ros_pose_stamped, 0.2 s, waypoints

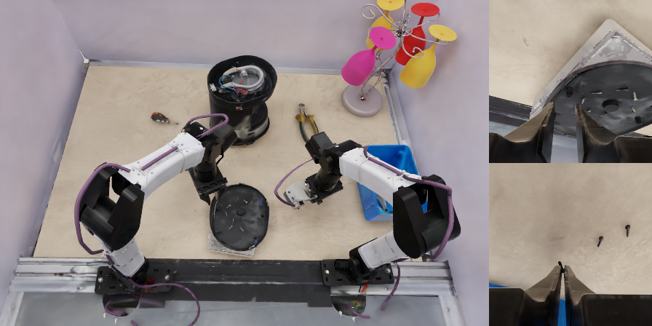R 233 -245 37, -2 0 -100, 90 44 -2, 5. L 198 96 89, -2 1 -100, 41 -91 -2, 19. Camera -146 61 956, 46 -6 -88, -4 -100 5
right_pose: {position: {x: 0.2333, y: -0.2449, z: 0.0372}, orientation: {x: -0.528, y: -0.849, z: 0.004, w: 0.010}}
right_gripper: {position: 0.0047}
left_pose: {position: {x: 0.1984, y: 0.0963, z: 0.0889}, orientation: {x: -0.978, y: -0.209, z: 0.010, w: 0.006}}
left_gripper: {position: 0.0190}

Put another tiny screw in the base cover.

right_pose: {position: {x: 0.2184, y: -0.2005, z: 0.1006}, orientation: {x: -0.646, y: -0.763, z: 0.000, w: -0.001}}
right_gripper: {position: 0.0000}
left_pose: {position: {x: 0.2506, y: 0.1535, z: 0.0935}, orientation: {x: -0.970, y: -0.242, z: 0.007, w: 0.002}}
left_gripper: {position: 0.0252}
